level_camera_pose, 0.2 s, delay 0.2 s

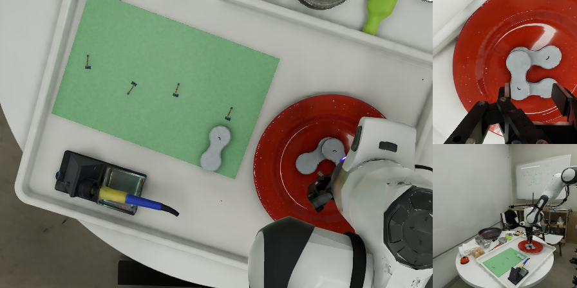R 167 786 -152, -1 100 -3, -83 -2 -56, 55. Camera 855, -3 99 -15, 100 3 0
R542697212499600497417498444055

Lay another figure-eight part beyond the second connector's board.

R541699216500600500420500440055
